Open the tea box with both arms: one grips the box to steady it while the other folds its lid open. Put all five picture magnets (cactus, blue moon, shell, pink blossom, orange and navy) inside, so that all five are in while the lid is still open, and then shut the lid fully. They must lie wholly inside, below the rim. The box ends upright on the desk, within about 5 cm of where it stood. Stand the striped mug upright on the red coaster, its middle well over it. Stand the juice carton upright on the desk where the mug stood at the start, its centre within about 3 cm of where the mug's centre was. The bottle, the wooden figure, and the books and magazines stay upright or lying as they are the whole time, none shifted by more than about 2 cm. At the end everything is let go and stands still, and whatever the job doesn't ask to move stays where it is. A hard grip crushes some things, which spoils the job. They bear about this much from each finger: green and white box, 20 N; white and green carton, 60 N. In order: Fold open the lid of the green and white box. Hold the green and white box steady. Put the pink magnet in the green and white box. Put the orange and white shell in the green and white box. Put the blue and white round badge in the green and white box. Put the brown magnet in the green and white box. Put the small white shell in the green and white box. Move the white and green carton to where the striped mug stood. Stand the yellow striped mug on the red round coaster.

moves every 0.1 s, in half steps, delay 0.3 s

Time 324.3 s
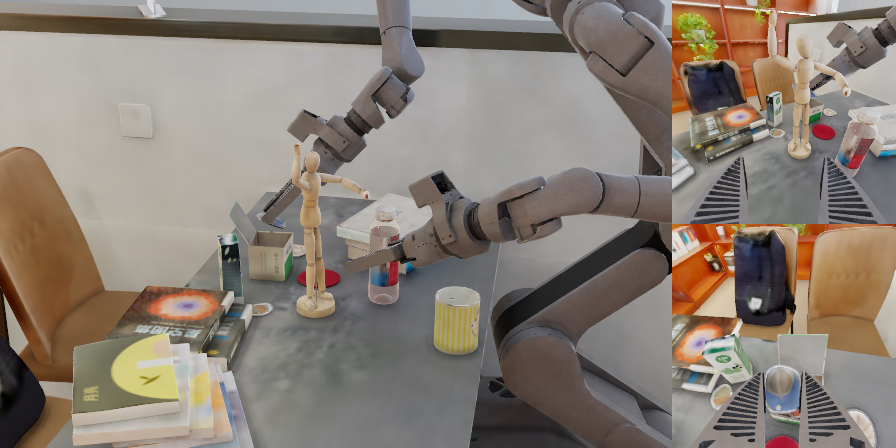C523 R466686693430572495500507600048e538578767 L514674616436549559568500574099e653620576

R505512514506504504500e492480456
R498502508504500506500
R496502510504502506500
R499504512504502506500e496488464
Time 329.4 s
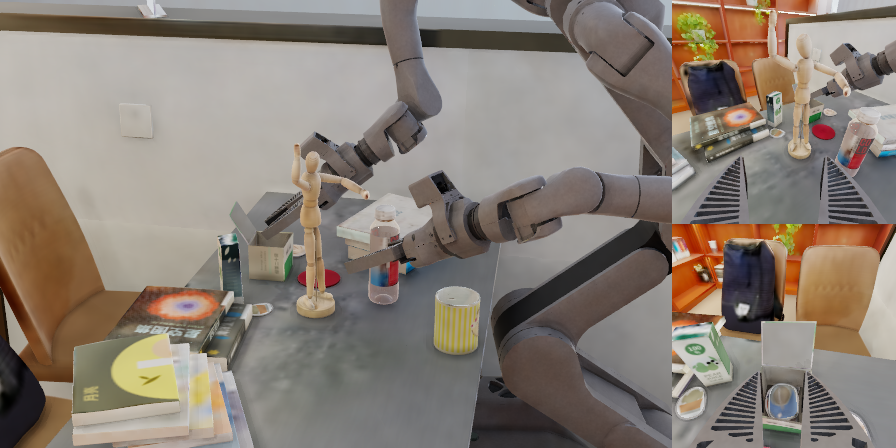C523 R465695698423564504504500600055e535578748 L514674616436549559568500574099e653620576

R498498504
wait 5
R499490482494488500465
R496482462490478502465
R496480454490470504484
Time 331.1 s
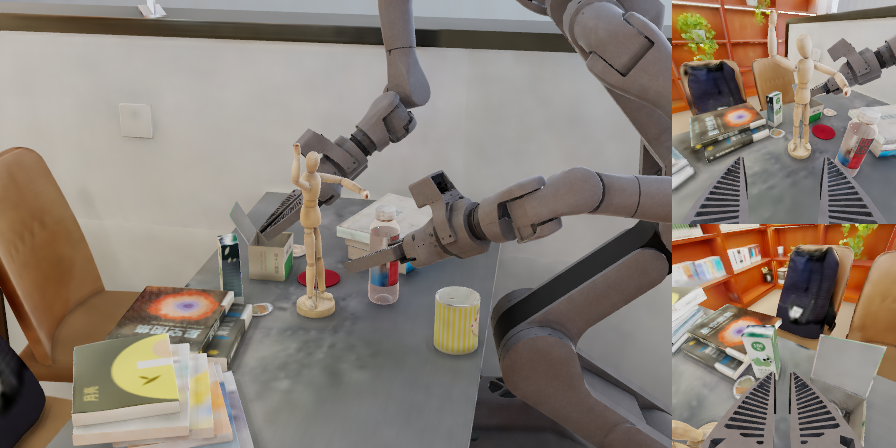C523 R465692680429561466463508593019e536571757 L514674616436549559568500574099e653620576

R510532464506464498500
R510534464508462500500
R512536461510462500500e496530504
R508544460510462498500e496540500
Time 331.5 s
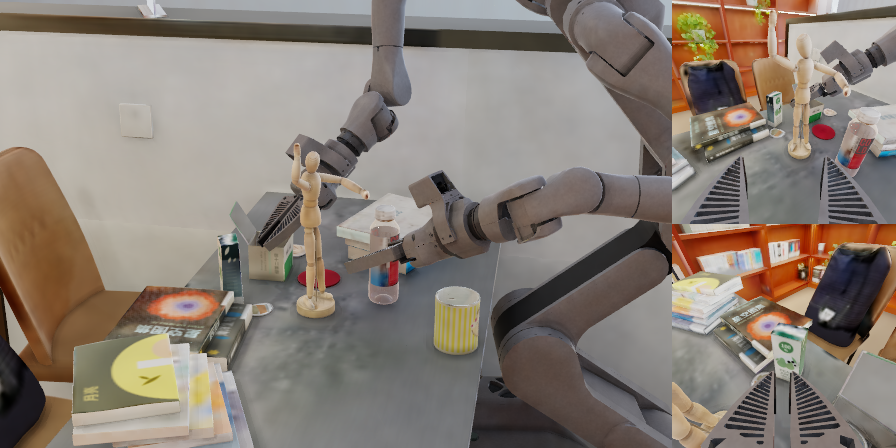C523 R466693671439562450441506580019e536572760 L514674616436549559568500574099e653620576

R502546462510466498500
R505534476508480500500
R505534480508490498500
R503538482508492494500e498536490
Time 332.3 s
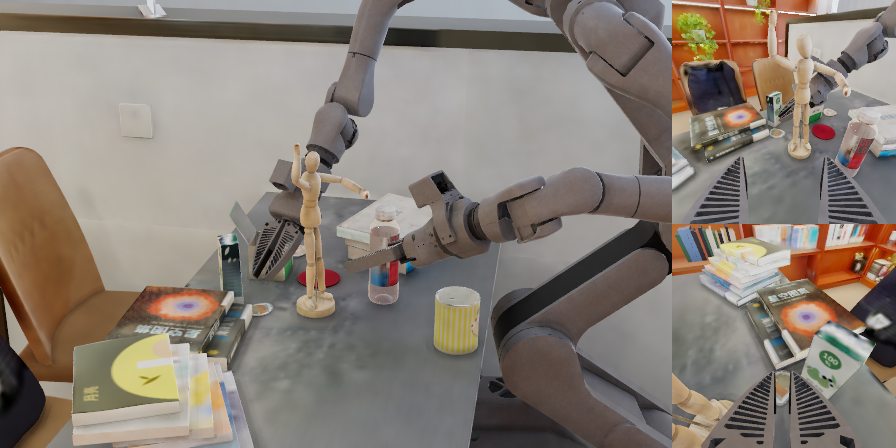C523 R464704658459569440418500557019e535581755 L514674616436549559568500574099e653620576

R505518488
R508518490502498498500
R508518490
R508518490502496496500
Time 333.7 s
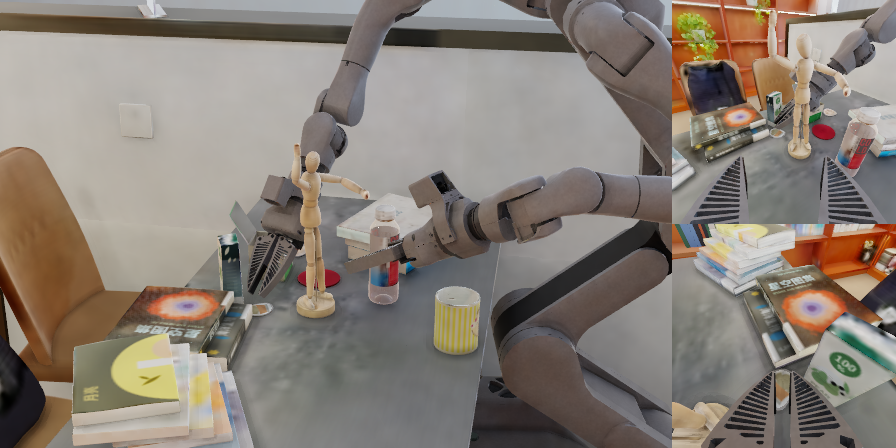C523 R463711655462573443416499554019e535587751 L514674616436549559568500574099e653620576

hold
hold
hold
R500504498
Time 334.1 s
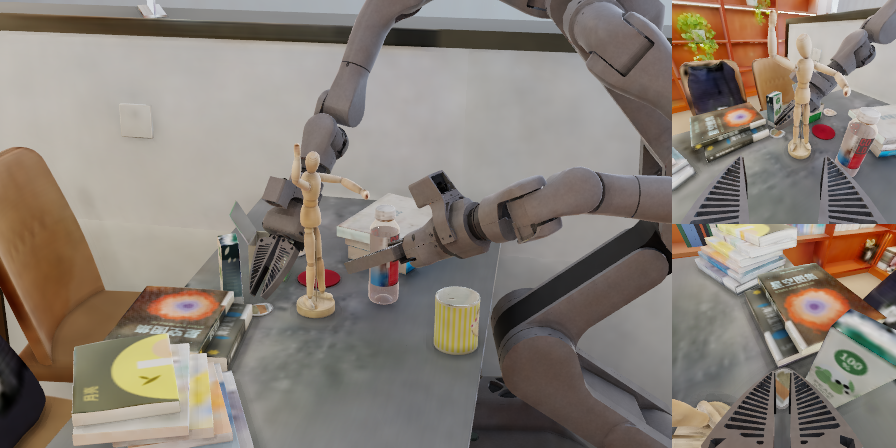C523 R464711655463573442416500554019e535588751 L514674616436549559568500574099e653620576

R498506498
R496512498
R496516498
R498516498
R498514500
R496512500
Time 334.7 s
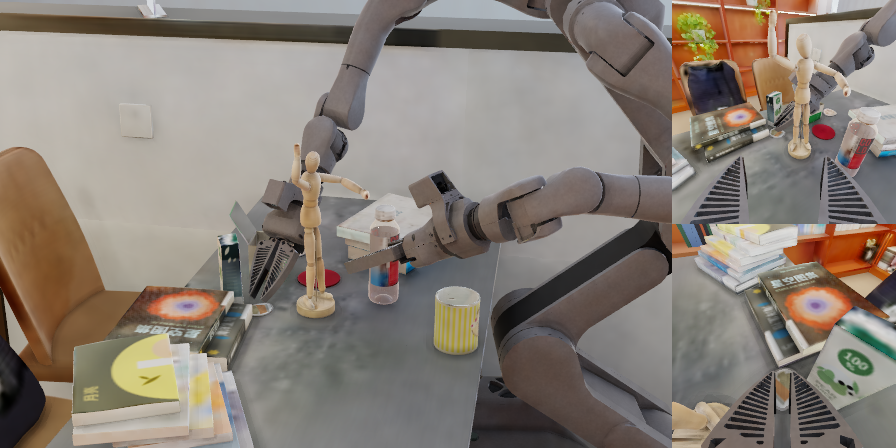C523 R463713654463573442416500554019e535589750 L514674616436549559568500574099e653620576

R498510502
R498510504
R498510504
R496508504
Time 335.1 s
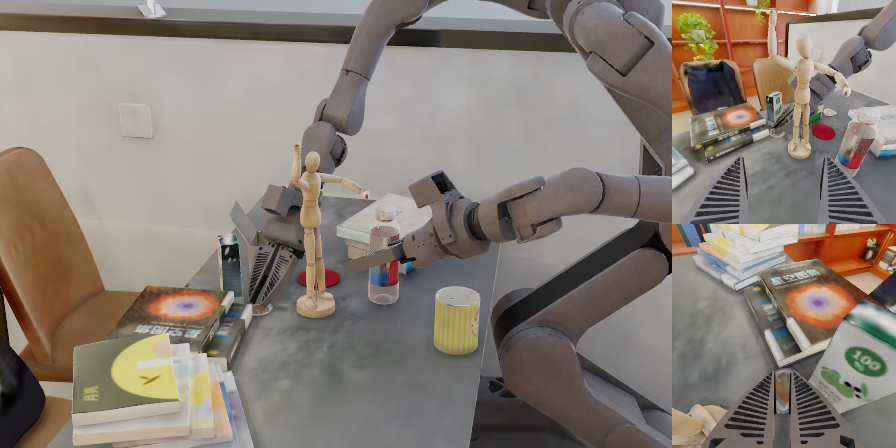C523 R463715653463573442416500554019e535592749 L514674616436549559568500574099e653620576

R498508504
R498508506
R498508506
R498506506
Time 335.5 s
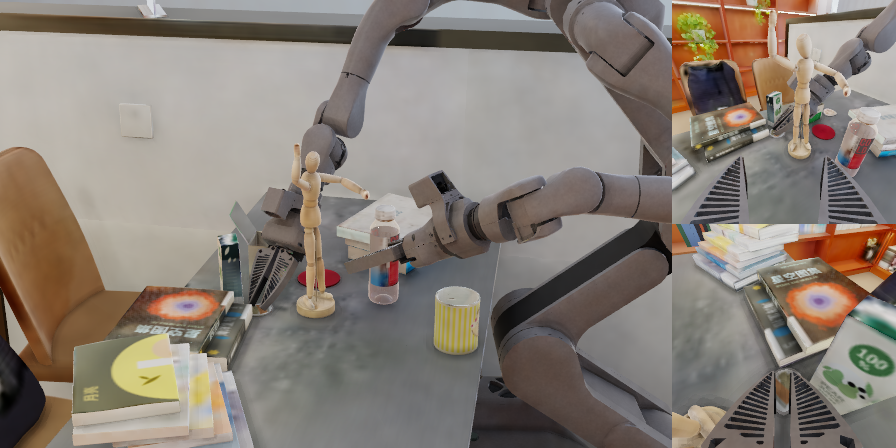C523 R463716653463573442416500554019e535593749 L514674616436549559568500574099e653620576

R498504506
R498504508
R498506508
R500504508
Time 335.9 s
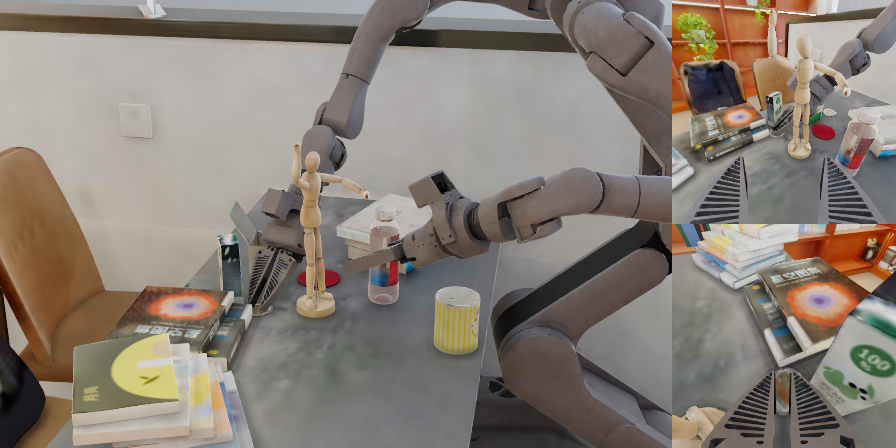C523 R463716653463572442416500554019e535594749 L514674616436549559568500574099e653620576

R500504506
R500504506
R500504506
R500504506
R500504506
R500504506
R500504506
R500504506
R500504506
R500504506
R502502510504496500500
R507502514504492500500
R509502516502490500500
R507502518502490500500
R505502518502490502500
R505502520502490502500e503508520
R505502520502490500500e503510522
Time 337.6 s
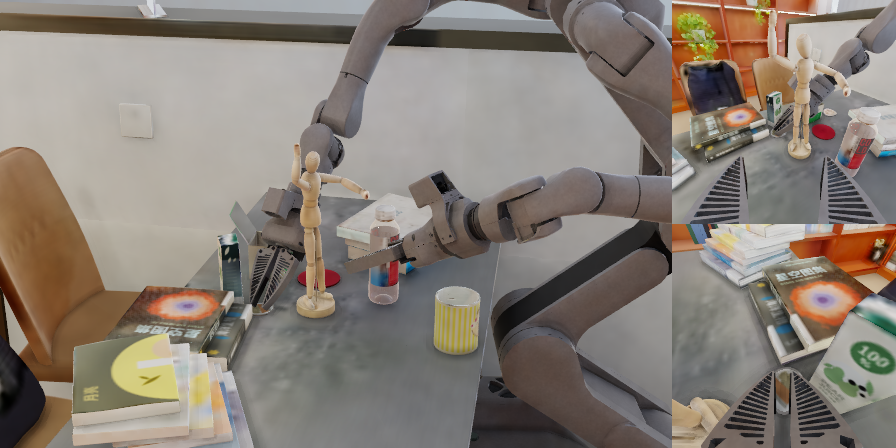C523 R464716654466573440413500550019e535593750 L514674616436549559568500574099e653620576

R505504518500492498500
R507504516500490500500
R509502514500490500500
R507502516502490500500
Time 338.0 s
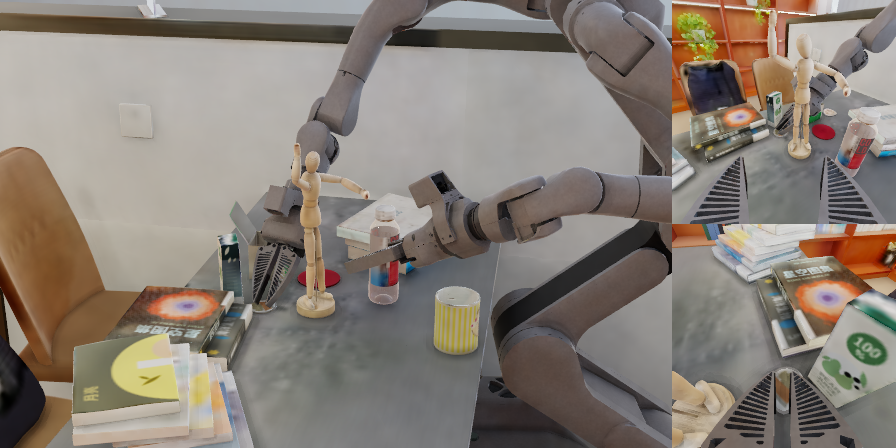C523 R465716657470573439410499543019e535594753 L514674616436549559568500574099e653620576

R507502516502490500500
R507502516500490500500
R507502516500490500500e505514518
R507504514500490500500
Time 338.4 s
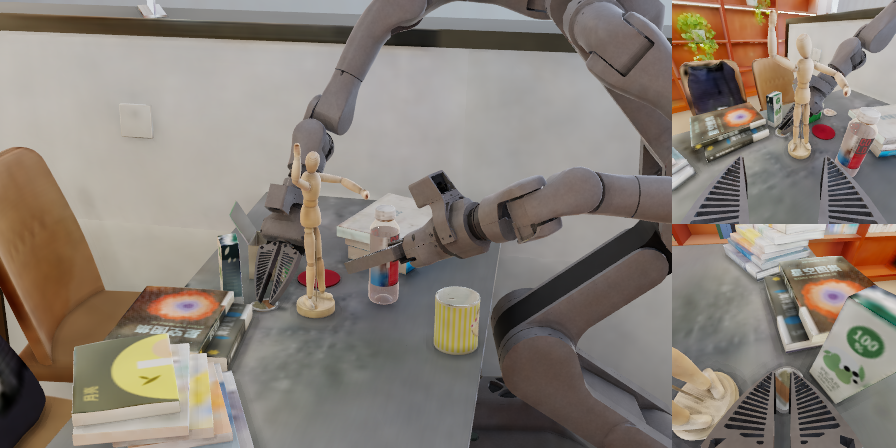C523 R467716658474573437407499537019e535595754 L514674616436549559568500574099e653620576

R505504516500492500500
R507504514500490500500
R507502516502490500500
R507502516502490500500
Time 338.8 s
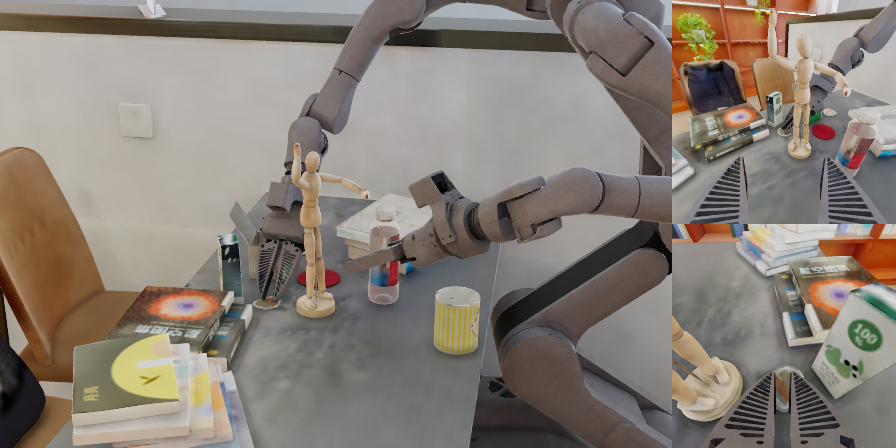C523 R468716661479573435405500530019e536596756 L514674616436549559568500574099e653620576

R507502516500490500500
R505498512500494502500
R500494506
R501474512e501480520
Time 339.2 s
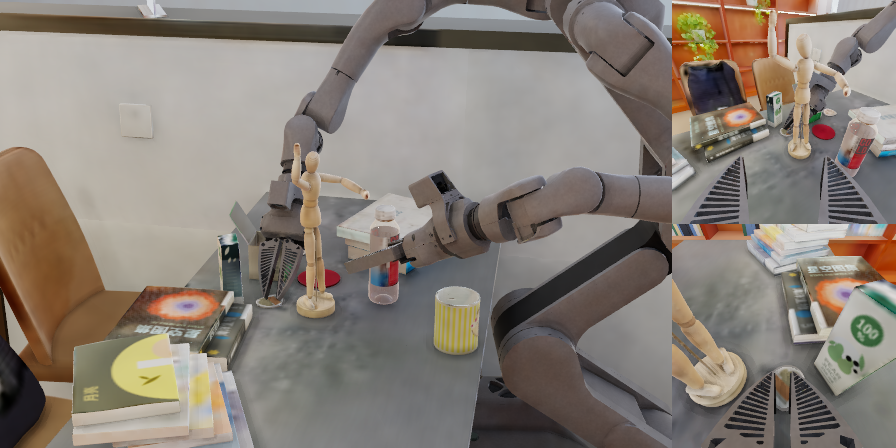C523 R470716663484573434403500524019e536597757 L514674616436549559568500574099e653620576

R499454518e501462530
R491460514
R486476505
R490488498
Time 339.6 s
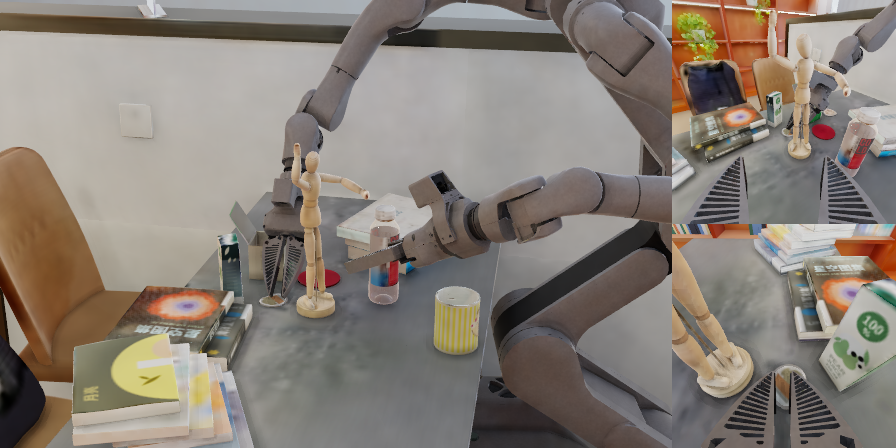C523 R472715664486573434402500521019e536596759 L514674616436549559568500574099e653620576

R492488496
R492488496
R490490496
R494494498
R496496500
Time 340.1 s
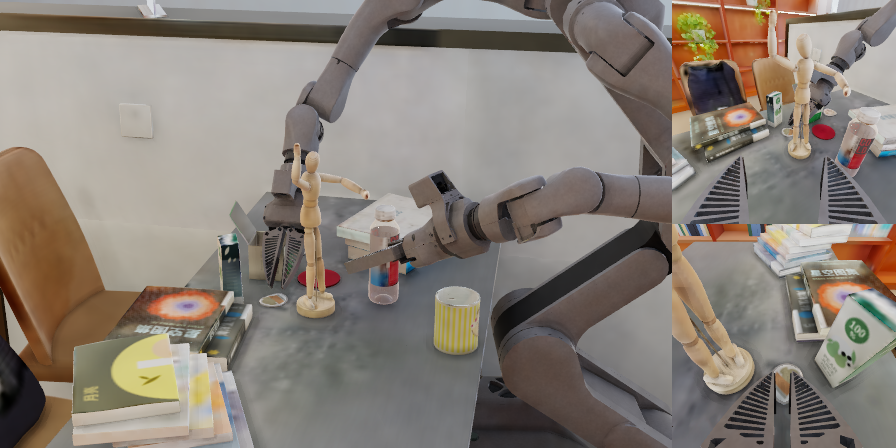C523 R471712666485573434402500522019e536593762 L514674616436549559568500574099e653620576

R498496500
hold
hold
hold
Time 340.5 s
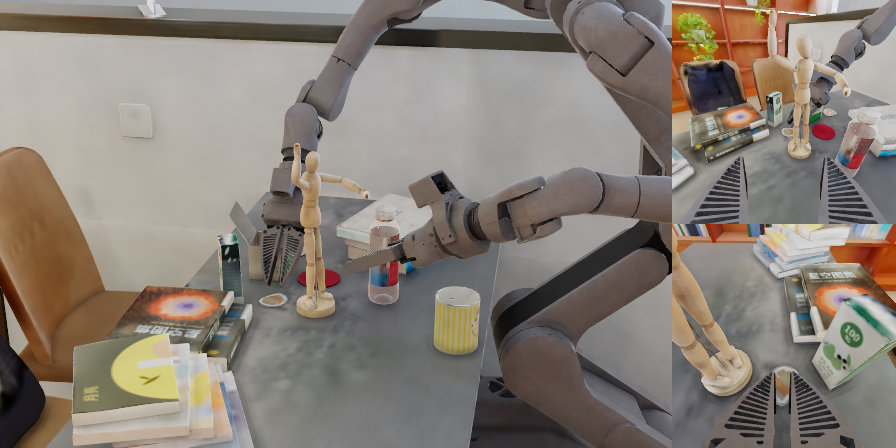C523 R471711666484573434402499522019e536593762 L514674616436549559568500574099e653620576

hold
R500502498506506498540
R498504496512512495540
R500504492514514493523
R500504492514514493505
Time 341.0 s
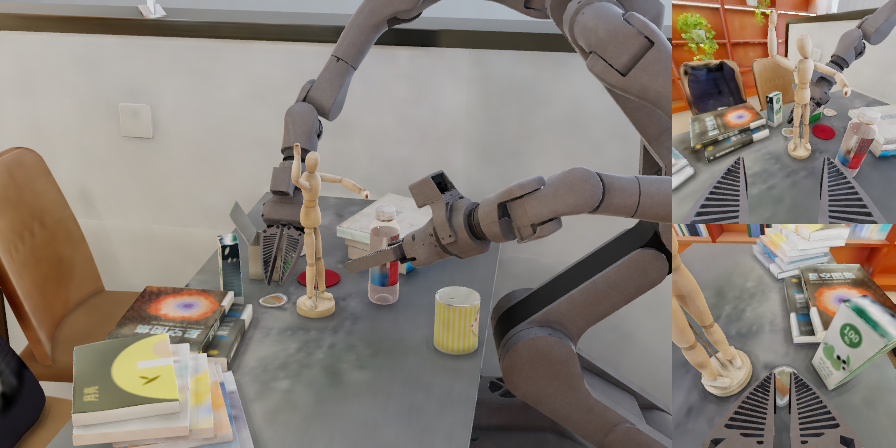C523 R470711666484574434403499523027e536592761 L514674616436549559568500574099e653620576

R502506494514514493500
R502506494514514493500
R502506494514512493500
R502504494514512493500
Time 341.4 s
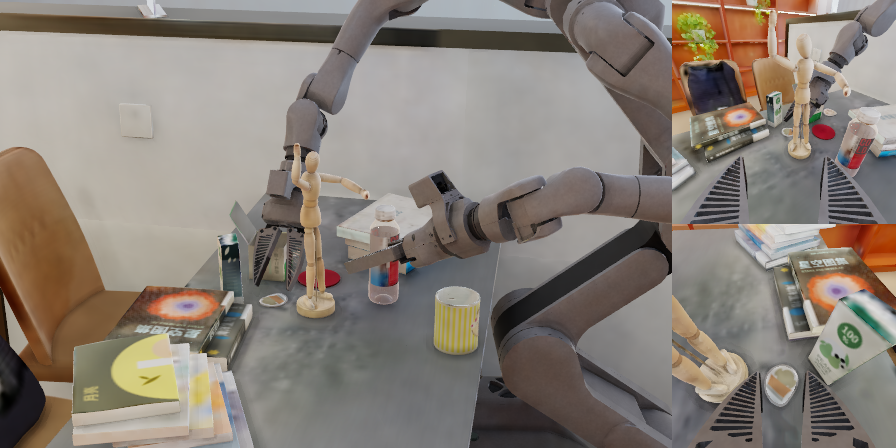C523 R470712665481580443405500532057e535588757 L514674616436549559568500574099e653620576

R500504494514514493500
R500506494514514493500
R502506494514514493500
R502506494514514493500
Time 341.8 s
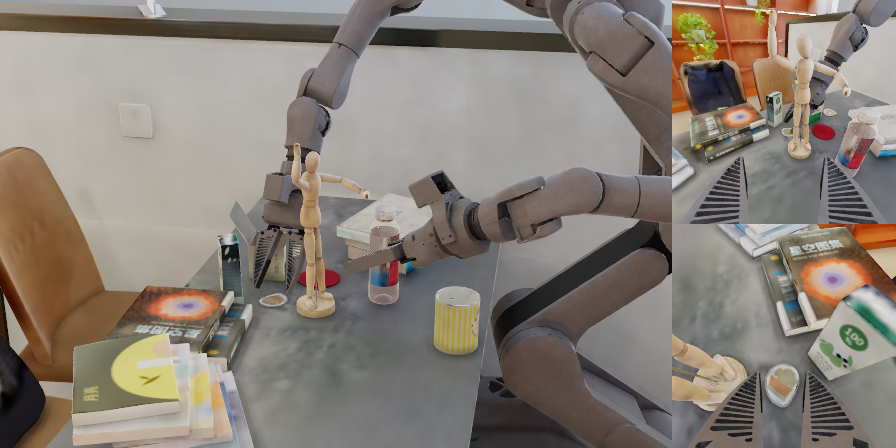C523 R470713664480586453409501541058e534585750 L514674616436549559568500574099e653620576

R504506494514514493500
R504508494514514493500
R508510494508508496500e503524480
R510510496e502520498
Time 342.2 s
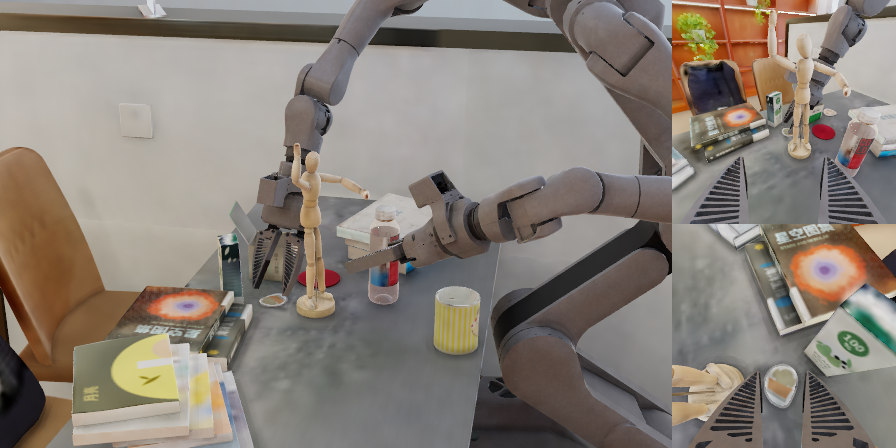C523 R469713664479591464413500550058e534586743 L514674616436549559568500574099e653620576

R508512506
R508510504
R506506502
R506506502
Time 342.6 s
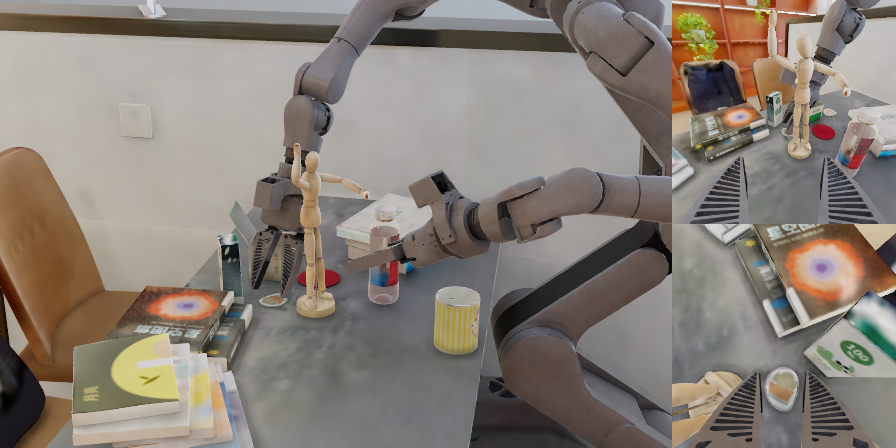C523 R469713662478592468416499554058e535588739 L514674616436549559568500574099e653620576

R504504502
R504504500
hold
hold
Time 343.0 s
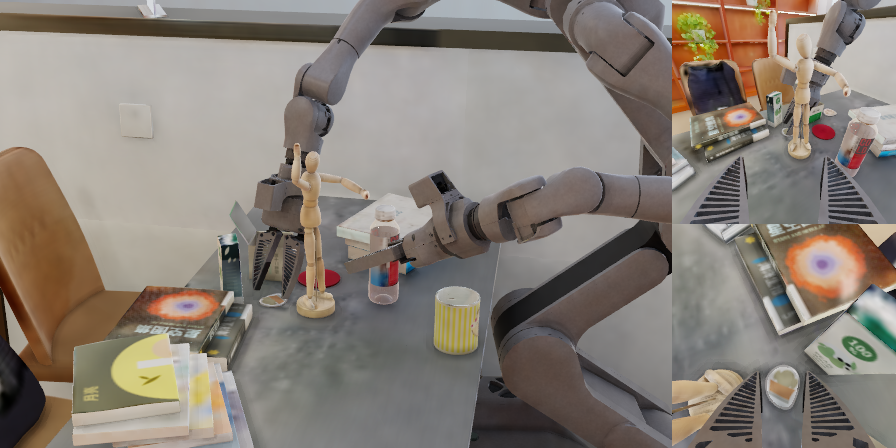C523 R469714663479593469416499554058e535588739 L514674616436549559568500574099e653620576

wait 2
R500500500500504500500
R500500502500508500500
R502500502500512498500
R498498502500512498500
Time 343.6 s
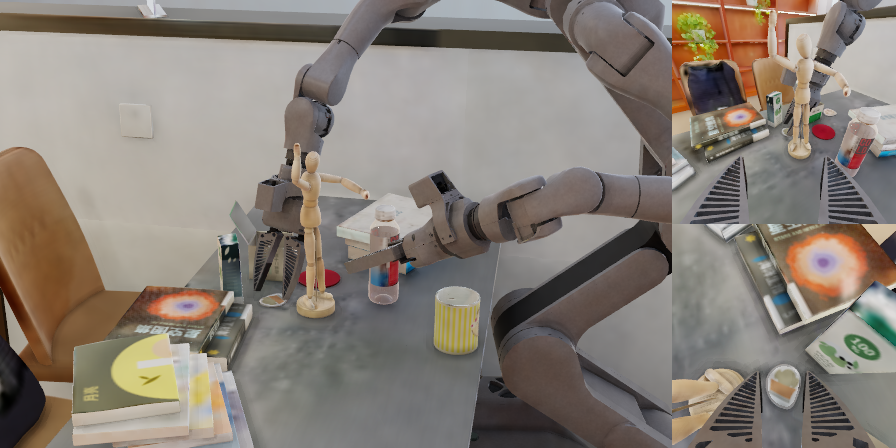C523 R469714663479593469416499555058e535588739 L514674616436549559568500574099e653620576

R498502500500508500500
R498506498e500518506
R500508496e502522506
R496514504
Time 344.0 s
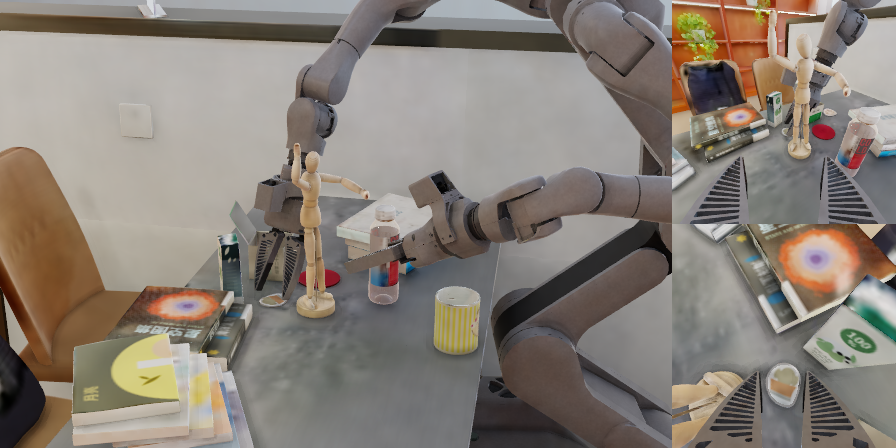C523 R469714663477593471420499560058e535589739 L514674616436549559568500574099e653620576

R496510502
R498506498
R498506498
R498506498
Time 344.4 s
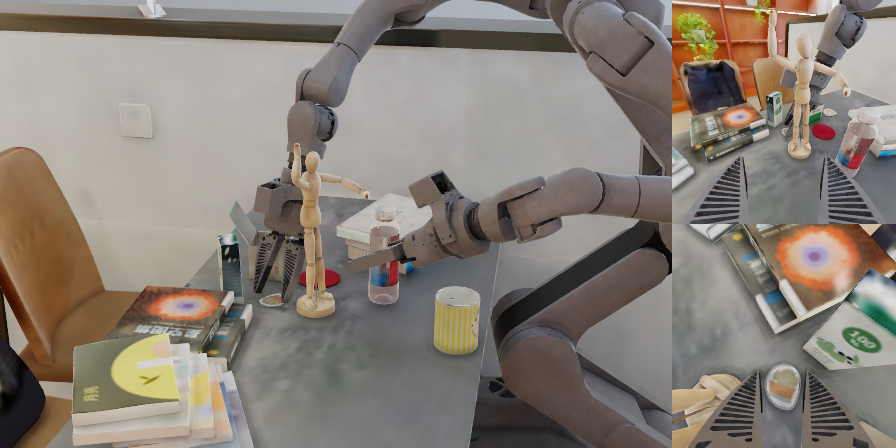C523 R469716663477593471421499561058e535592740 L514674616436549559568500574099e653620576

R500506498
R500506500
R500506502
R500504502e500512506
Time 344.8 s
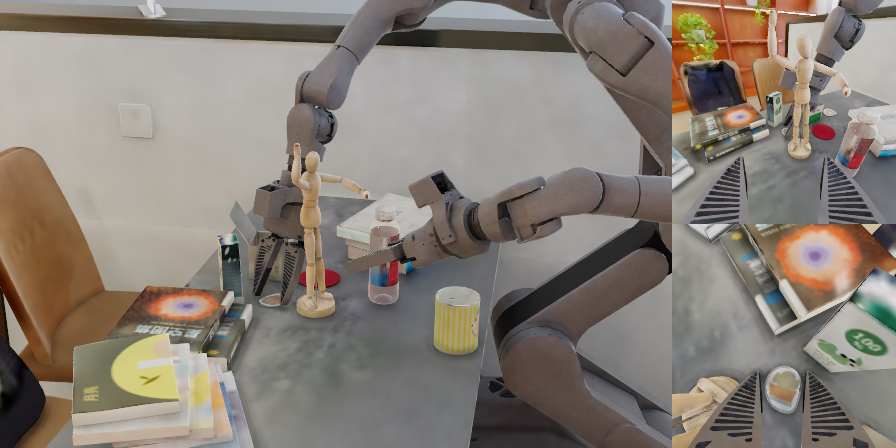C523 R469717662477593471421499561058e535593739 L514674616436549559568500574099e653620576

Re500512506
R498502506
R496500506
R496500504
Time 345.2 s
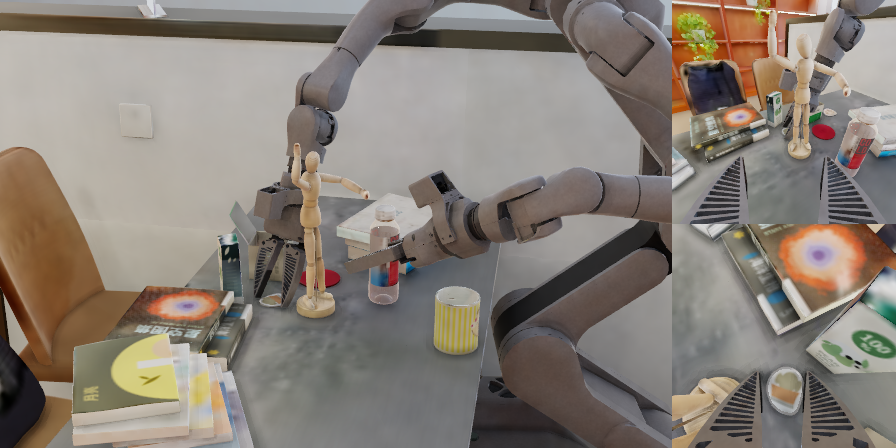C523 R469718662477593470420499560058e535595739 L514674616436549559568500574099e653620576

R496500502
hold
hold
hold
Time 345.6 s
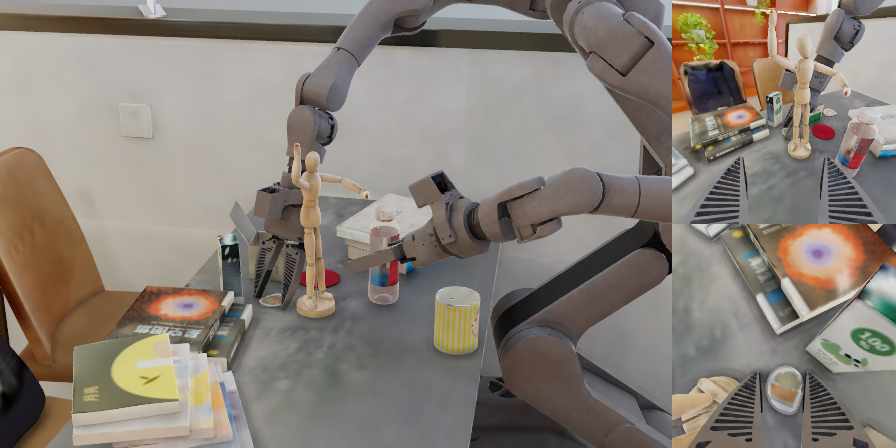C523 R469718662477593471421499561058e535595739 L514674616436549559568500574099e653620576

hold
R500500500500500500482
R500500500500500500482
R500498502500500500490
R500498502500500500493
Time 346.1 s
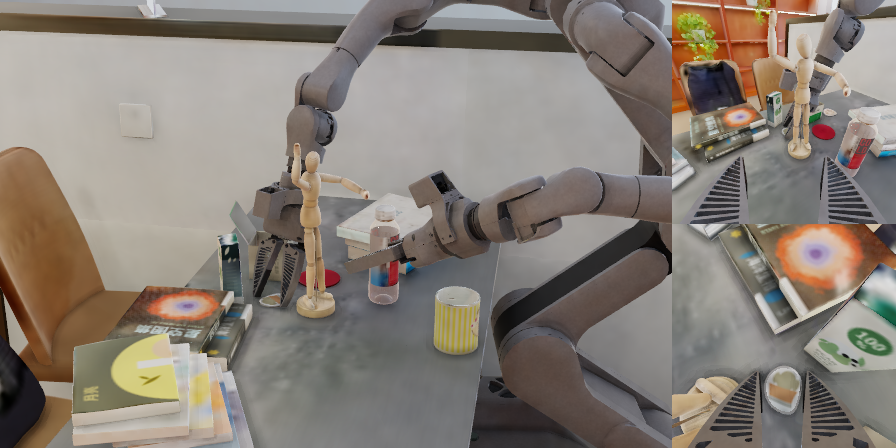C523 R469718662477593471421499561054e535595739 L514674616436549559568500574099e653620576

R500498502500500500493
R500500502500500500493
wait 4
R499472512496504500490
R499444524494510500490
R489428522488522499490
R483428519482532499490
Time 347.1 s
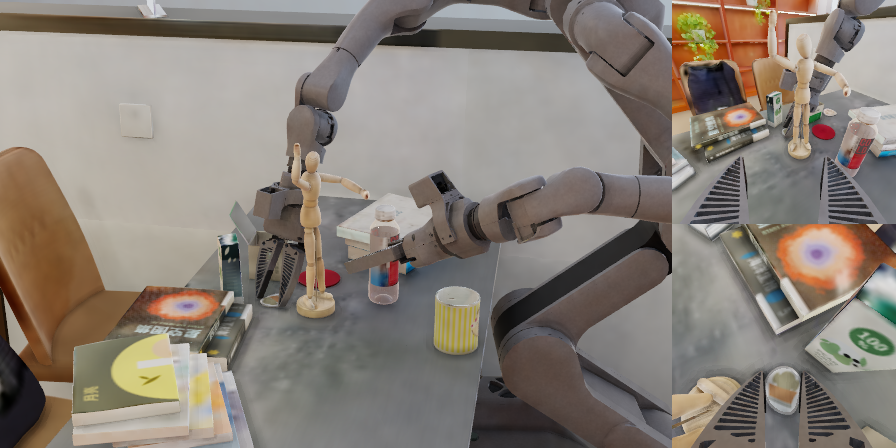C523 R469717663477593470421500561047e535594741 L514674616436549559568500574099e653620576

R483438519482536501490e505478574
R485442519486536501490e507486568
R487450521488536501504
R487452521488536503500
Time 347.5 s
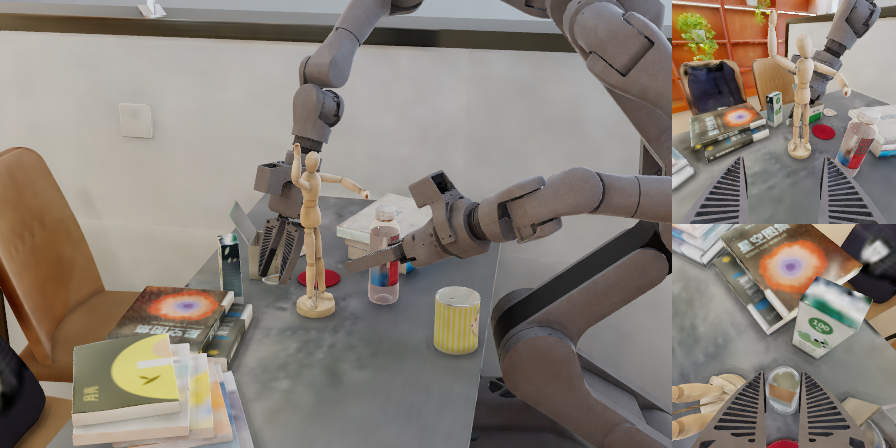C523 R469707667473591468432506573047e535587752 L514674616436549559568500574099e653620576

R487452521490536504490
R485452523494536506490
R487456527496536508490
R489460528498536510490e507504528
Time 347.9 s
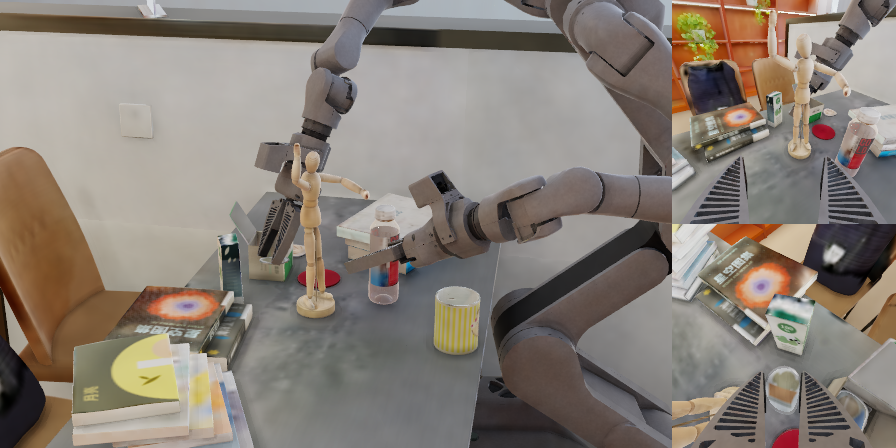C523 R468699672464588469452511587047e536585762 L514674616436549559568500574099e653620576

R491464534501536512504e507506522
R498478540501536512500
R500482546503534514490
R502484552503532516490
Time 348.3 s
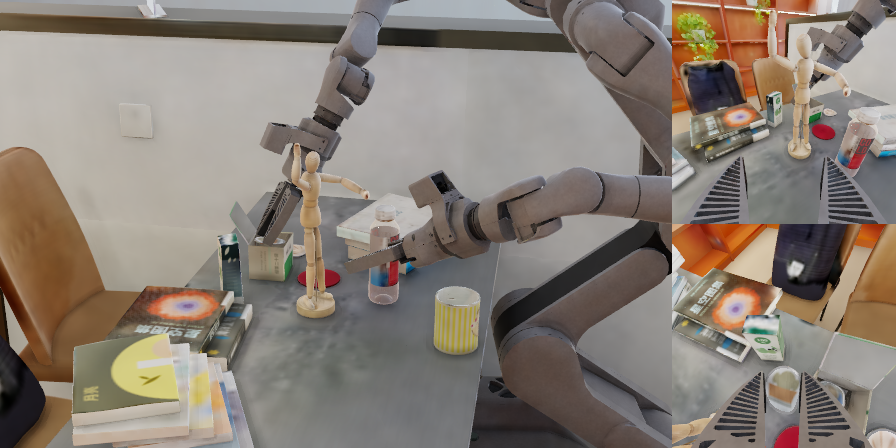C523 R465691678452585480474508596047e538584768 L514674616436549559568500574099e653620576

R504492552503524518490e498484496
R506500544503518518490e495478488
R497486530503512518504
R497488518501508514500
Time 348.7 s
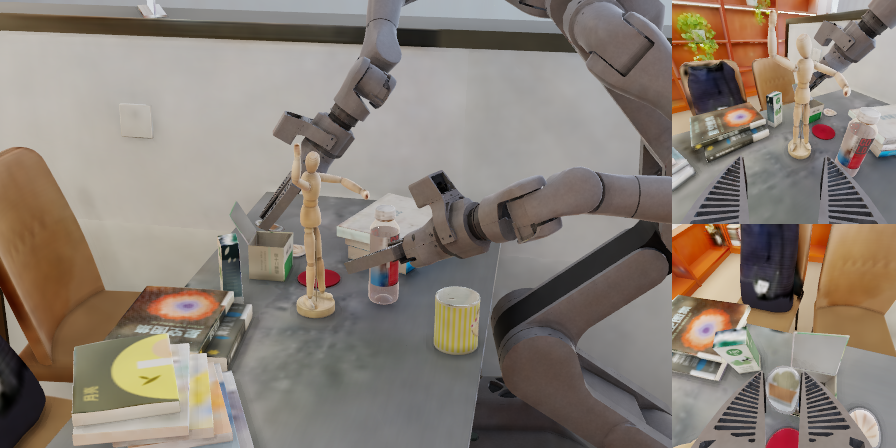C523 R465688689440580494496504600047e538585769 L514674616436549559568500574099e653620576

R499500516503506512490
R501508512503502512490e491480468
R504512508502500510490e490472462
R494496500500500510504
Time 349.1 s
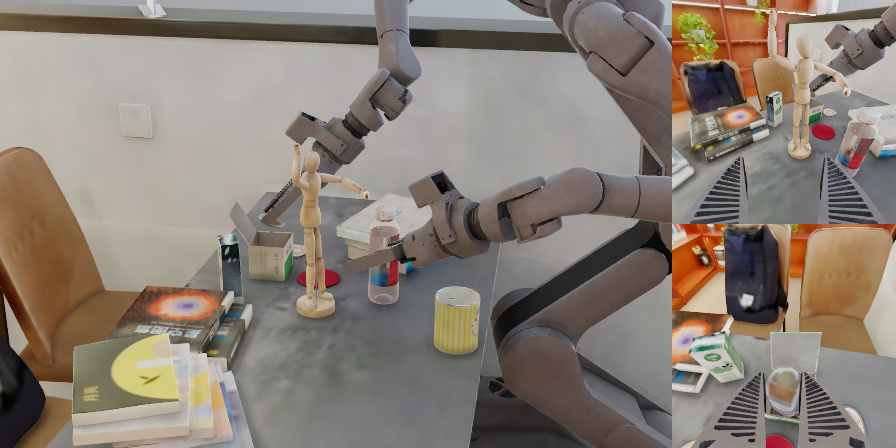C523 R465687695432573501504502600047e538583767 L514674616436549559568500574099e653620576

R496498500500500510500
R498504504500500508490e495486466
R502510506500502506490e492482458
R496496500500500510490
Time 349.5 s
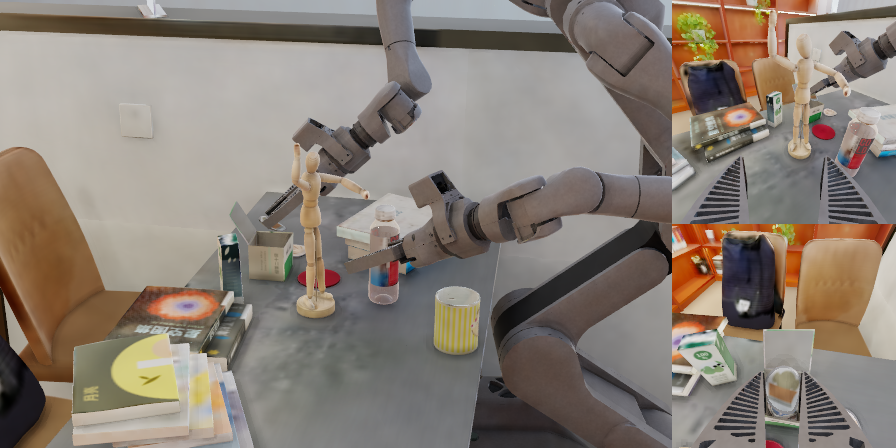C523 R466690697427568503504500600047e536581762 L514674616436549559568500574099e653620576

R496494498500500506504
R498496498
R498498500500500500490
hold
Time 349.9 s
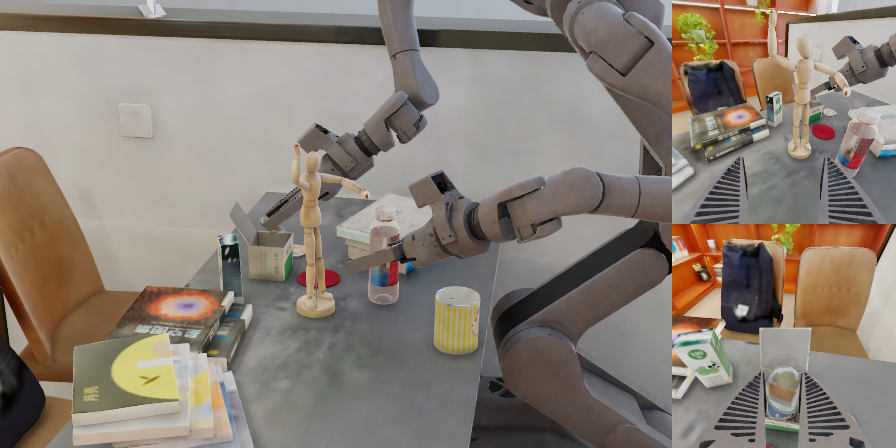C523 R466691699424565504505500600047e535580757 L514674616436549559568500574099e653620576

R498498500500500500504
hold
R496512496500500500490
R494522494
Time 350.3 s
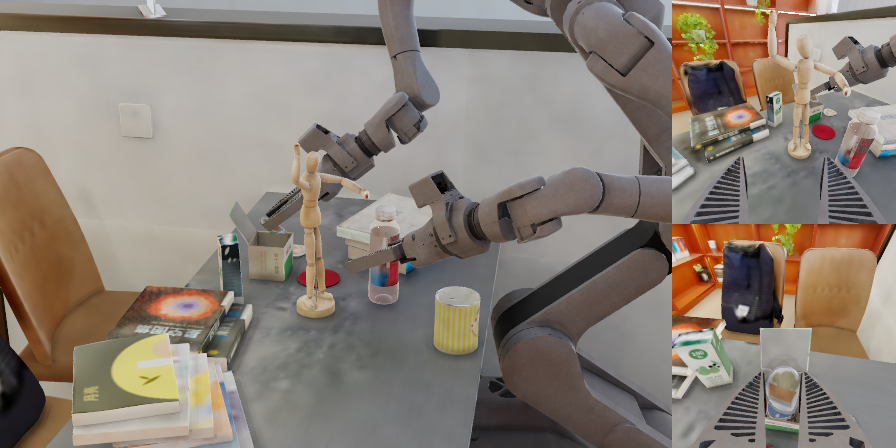C523 R466691699424565504504499600047e535580756 L514674616436549559568500574099e653620576

R498530494500500500504
R502530498e497500468
R502524500500500500490e496492464
R498508494
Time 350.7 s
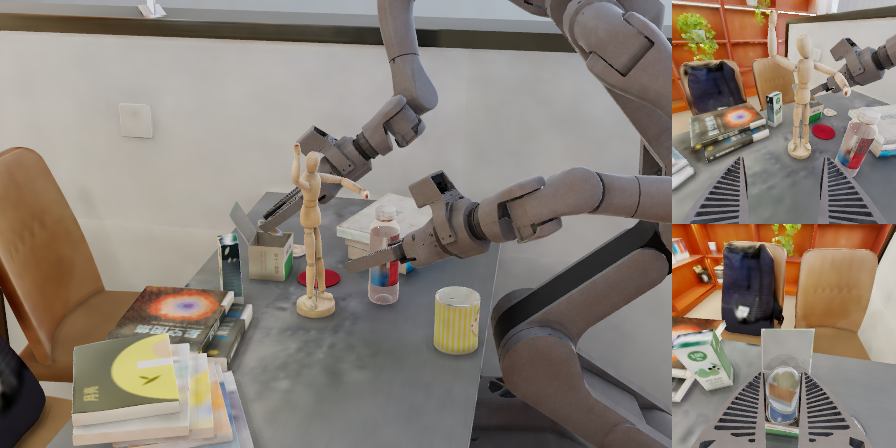C523 R465693698423564504505500600047e535581755 L514674616436549559568500574099e653620576

R496508498500500502504
R498512504
R502516504500500498490e499494478
R502516502e499492476
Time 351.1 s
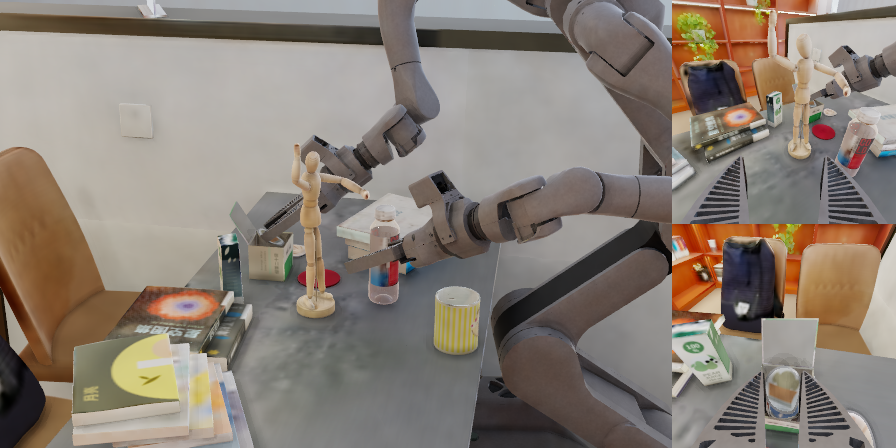C523 R465697697423564504504499600047e534582750 L514674616436549559568500574099e653620576

R496502496500498502504
hold
R498500504500500502490
hold
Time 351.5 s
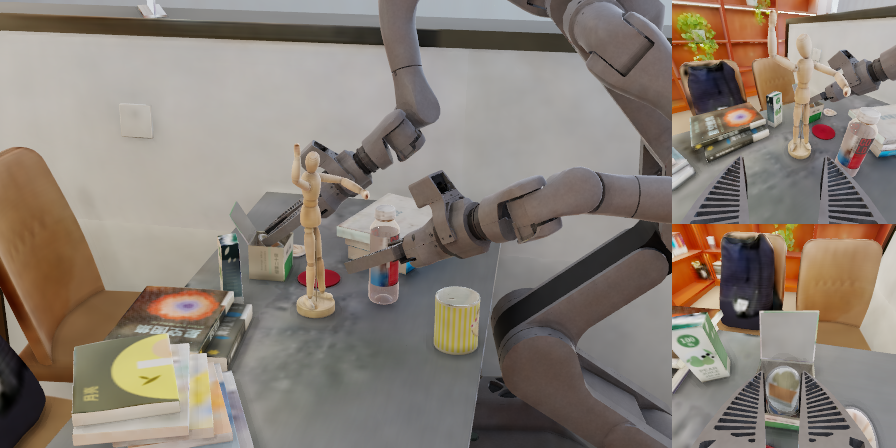C523 R465700697424565504504499600047e534581748 L514674616436549559568500574099e653620576

R500500502500500500504
hold
R502502500500500500490
R502502500500500500514
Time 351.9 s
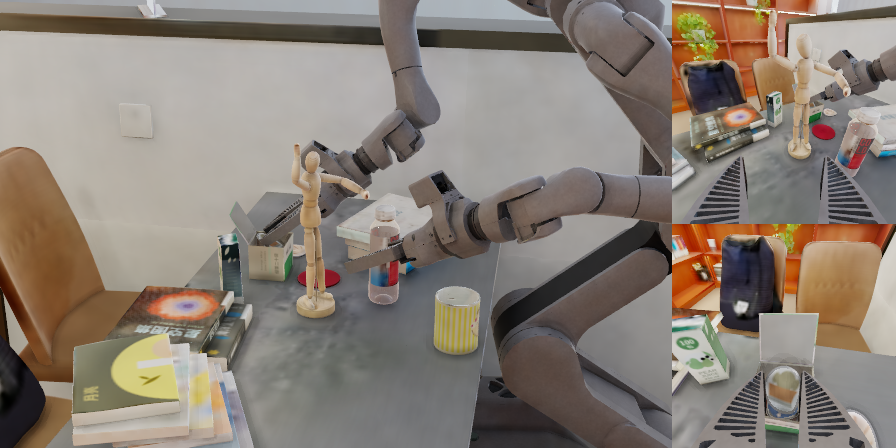C523 R465700698423564504504499600047e534581747 L514674616436549559568500574099e653620576

R502502500500500500506
hold
hold
hold
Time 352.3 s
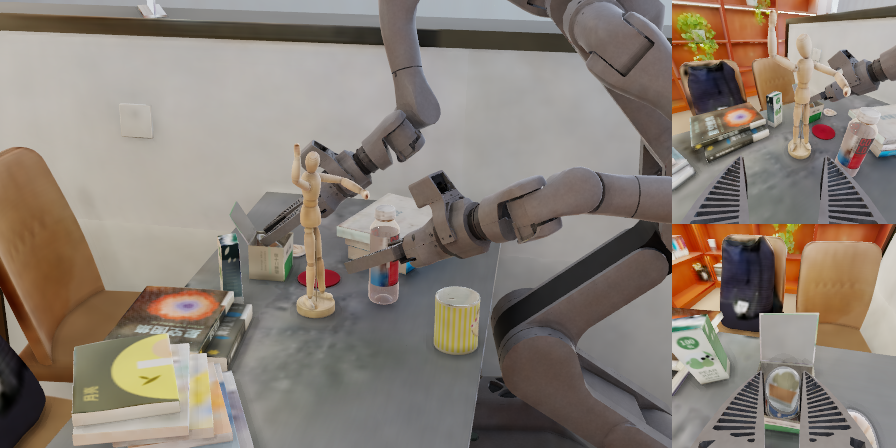C523 R465700698423564504504500600052e534582747 L514674616436549559568500574099e653620576

hold
R500472504500498494500
R502442508500494490500
R501438532499490482500
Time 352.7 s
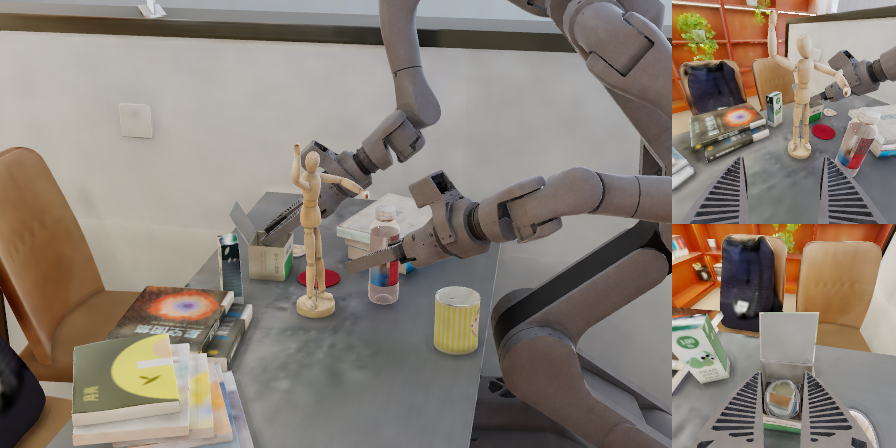C523 R465700698423564504504500600053e535580748 L514674616436549559568500574099e653620576

R505458560499486476500
R500472554499490482500e530444589
R505482560501492482500e532462581
R513492562503488476500
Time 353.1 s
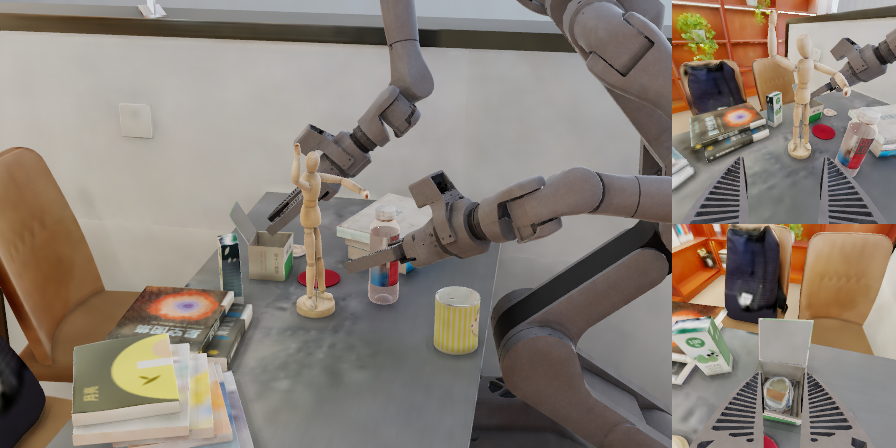C523 R467694701431572499497499600053e537570757 L514674616436549559568500574099e653620576

R509492560503490480500
R506504556505488480500
R514522557507482474500e519492533
R506512538505488484500e511502526
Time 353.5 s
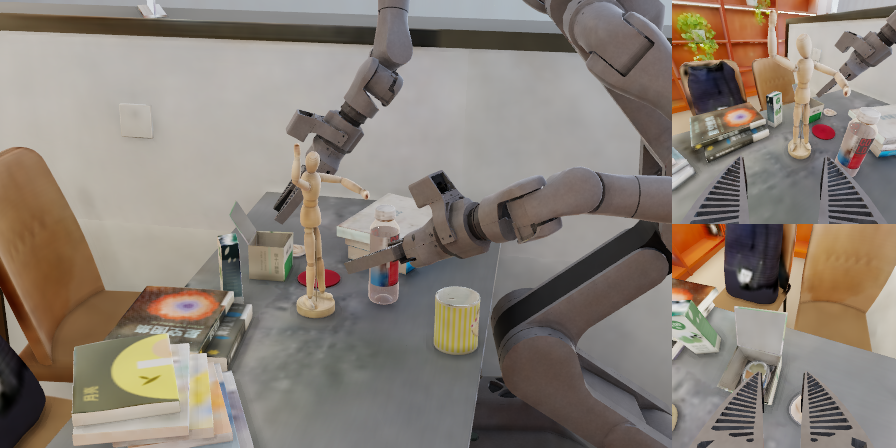C523 R471693713443582495489499599053e543561772 L514674616436549559568500574099e653620576

R505526526505488486500
R513542517505482482500
R515542517507484482500
R508536508503488486500
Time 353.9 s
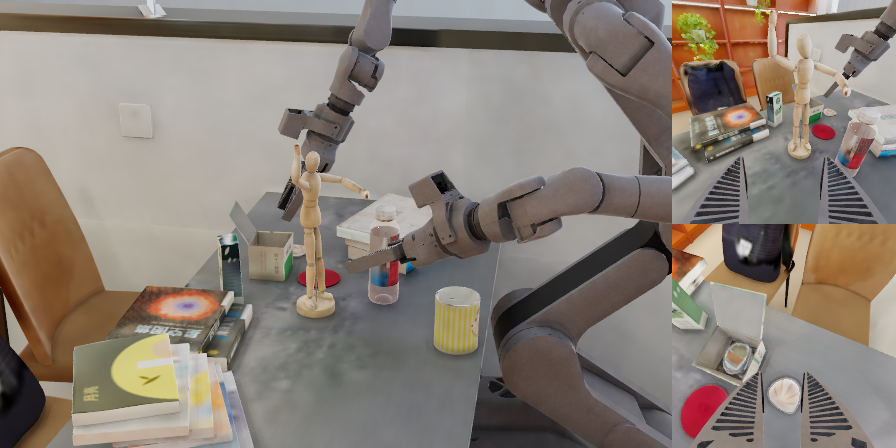C523 R473696722456589493479497598053e546559777 L514674616436549559568500574099e653620576

R506534500501490488500e488534497
R506534500502494490500e490536498
R506526496500496492500
R506520496500496494500
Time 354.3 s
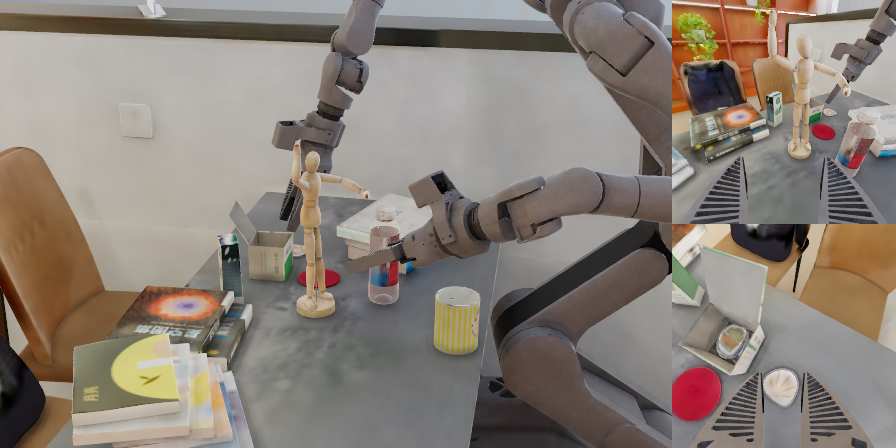C523 R475704724466594492469497595053e543562774 L514674616436549559568500574099e653620576

R504514492500496494500
R502512492500496494500
R502510492
R502510494500496496500
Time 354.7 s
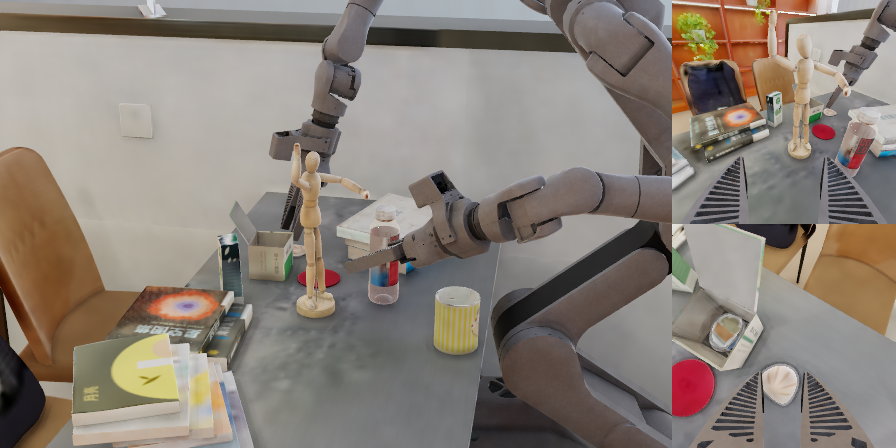C523 R476709724471595492466498594053e542567774 L514674616436549559568500574099e653620576

R502510492500496496500
R500508494
R502504492
R502500494
